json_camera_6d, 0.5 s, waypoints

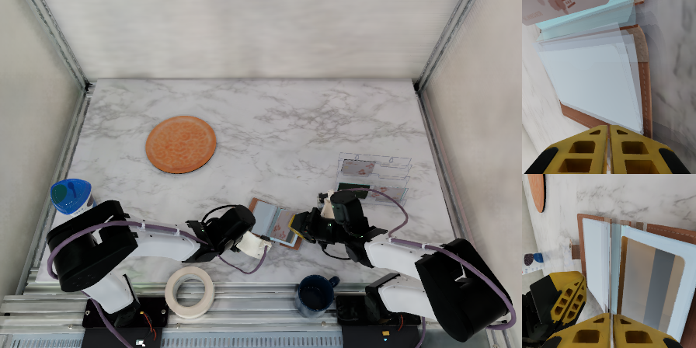R 81 135 967, -76 -1 65, 52 58 62, 0. L -38 133 996, 35 -12 93, -43 86 27, 0. Camera 944, 1 -51 -86
{"right": {"position": [0.081, 0.135, 0.967], "rotation": [0.390, -0.811, 0.436, 0.522, 0.585, 0.621], "gripper": 0.000}, "left": {"position": [-0.038, 0.133, 0.996], "rotation": [0.833, 0.494, -0.247, -0.430, 0.861, 0.273], "gripper": 0.000}}

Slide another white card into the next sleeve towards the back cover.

{"right": {"position": [0.072, 0.125, 0.966], "rotation": [0.375, -0.805, 0.460, 0.496, 0.593, 0.634], "gripper": 0.000}, "left": {"position": [-0.041, 0.144, 1.007], "rotation": [0.830, 0.504, -0.239, -0.455, 0.859, 0.235], "gripper": 0.000}}
